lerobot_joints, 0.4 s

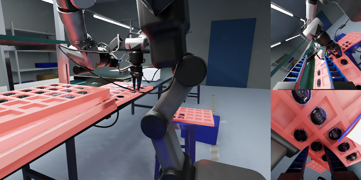R joints -57 -50 86 -129 131 -81 142, 186 -133 31, 2 -1 -100, 70 -71 3, 51. L joints -55 74 -99 -108 -153 52 -66, 240 36 238, 0 -100 1, -74 0 -67, 60. Camera -201 862 245, 36 -91 -21, -93 -37 0
{"right_j1.pos": -57.4, "right_j2.pos": -50.1, "right_j3.pos": 85.9, "right_j4.pos": -129.5, "right_j5.pos": 131.2, "right_j6.pos": -81.0, "right_j7.pos": 142.2, "right_grip.pos": 50, "left_j1.pos": -55.3, "left_j2.pos": 74.0, "left_j3.pos": -98.7, "left_j4.pos": -108.3, "left_j5.pos": -153.2, "left_j6.pos": 51.6, "left_j7.pos": -66.1, "left_grip.pos": 58}

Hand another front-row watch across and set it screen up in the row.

{"right_j1.pos": -58.1, "right_j2.pos": -49.7, "right_j3.pos": 87.3, "right_j4.pos": -128.5, "right_j5.pos": 131.5, "right_j6.pos": -79.9, "right_j7.pos": 142.4, "right_grip.pos": 50, "left_j1.pos": -55.3, "left_j2.pos": 74.0, "left_j3.pos": -98.7, "left_j4.pos": -108.3, "left_j5.pos": -153.2, "left_j6.pos": 51.6, "left_j7.pos": -66.1, "left_grip.pos": 58}
